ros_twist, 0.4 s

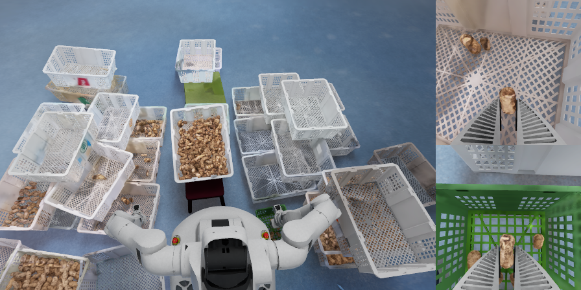R 289 -368 56, 16 3 -99, 16 -99 0, 25. L 374 552 59, 36 22 -91, 17 -97 -18, 26. Camera -90 25 1659, 54 -2 -84, -5 -100 0

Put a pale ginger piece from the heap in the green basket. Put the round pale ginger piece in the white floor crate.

right_twist: {linear: {x: 0.001, y: 0.000, z: -0.021}, angular: {x: 0.00, y: 0.00, z: 0.00}}
right_gripper: {position: 0.000}
left_twist: {linear: {x: 0.001, y: 0.000, z: -0.020}, angular: {x: 0.00, y: 0.00, z: 0.00}}
left_gripper: {position: 0.000}
